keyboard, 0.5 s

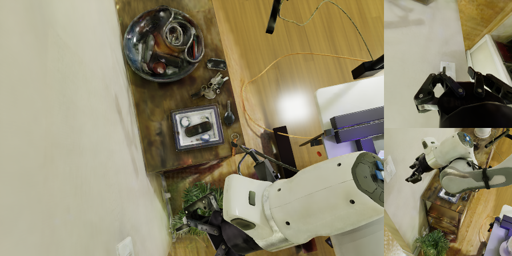R -1 653 -104, -63 70 -33, 46 0 -89, 69. Camera 1228, 0 99 16, 100 0 0

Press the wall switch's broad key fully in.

> a1 z18
